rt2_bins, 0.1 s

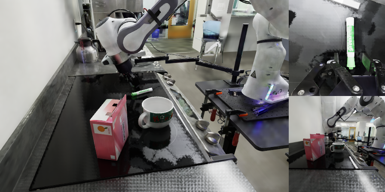R 598 -136 47, -38 -14 -92, -34 94 0, 53. Camera 695 680 446, -15 -86 -48, -98 18 0

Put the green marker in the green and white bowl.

0 127 128 125 129 127 127 102
